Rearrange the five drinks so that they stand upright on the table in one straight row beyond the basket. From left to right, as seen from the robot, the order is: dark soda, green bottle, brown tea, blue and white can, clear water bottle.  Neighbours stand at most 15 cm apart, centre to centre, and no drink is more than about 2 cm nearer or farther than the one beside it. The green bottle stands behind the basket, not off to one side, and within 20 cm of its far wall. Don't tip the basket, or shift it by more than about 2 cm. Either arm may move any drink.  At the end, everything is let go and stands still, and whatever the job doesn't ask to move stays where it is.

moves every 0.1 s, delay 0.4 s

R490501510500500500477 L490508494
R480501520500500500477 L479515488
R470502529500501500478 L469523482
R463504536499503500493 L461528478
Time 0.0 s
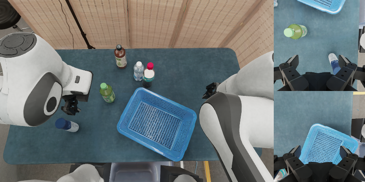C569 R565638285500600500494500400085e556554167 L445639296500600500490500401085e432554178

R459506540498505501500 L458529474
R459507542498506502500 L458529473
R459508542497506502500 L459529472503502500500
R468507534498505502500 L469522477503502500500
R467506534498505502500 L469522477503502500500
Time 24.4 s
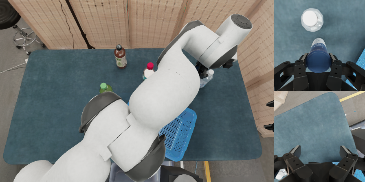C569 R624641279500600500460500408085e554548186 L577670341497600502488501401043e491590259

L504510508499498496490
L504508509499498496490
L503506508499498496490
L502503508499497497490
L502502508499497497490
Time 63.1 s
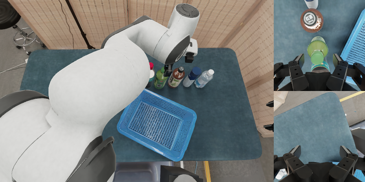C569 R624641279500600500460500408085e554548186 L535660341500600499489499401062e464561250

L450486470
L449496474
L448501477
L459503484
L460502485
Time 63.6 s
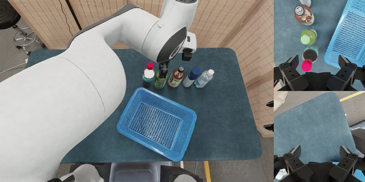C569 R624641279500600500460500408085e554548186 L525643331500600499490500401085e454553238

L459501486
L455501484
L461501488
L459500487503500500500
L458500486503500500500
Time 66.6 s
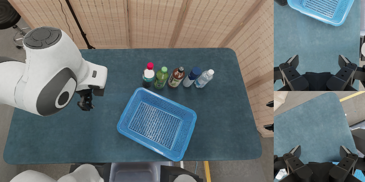C569 R624641279500600500460500408085e554548186 L457641299503600498490498400085e419551189

L490499503503500503500
L492499502502500502500
L495499502
L498500501
hold
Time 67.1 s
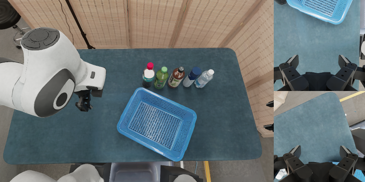C569 R624641279500600500460500408085e554548186 L455641299501600498489498401085e419552188

hold
hold
L501500501
L501500501
hold
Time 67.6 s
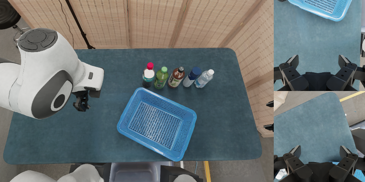C569 R624641279500600500460500408085e554548186 L453641299500600500489500401085e418552187

hold
hold
hold
hold
hold
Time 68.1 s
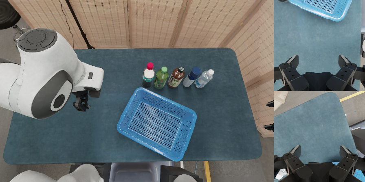C569 R624641279500600500460500408085e554548186 L453641299500600500489500401085e418552187

hold
hold
hold
hold
hold
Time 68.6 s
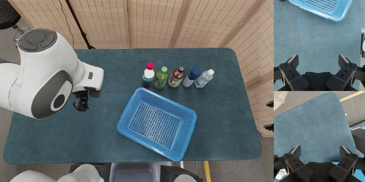C569 R624641279500600500460500408085e554548186 L453641299500600500490500401085e418552187

done
